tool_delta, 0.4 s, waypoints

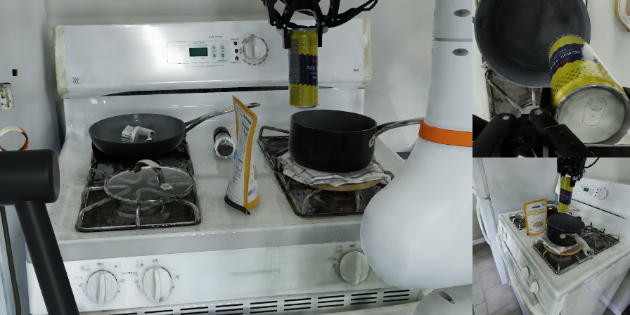R 123 214 1153, 3 100 -2, -99 3 -13, 57. Camera 494, 0 36 93, 100 0 0

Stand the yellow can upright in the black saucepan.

R524456510497497499460
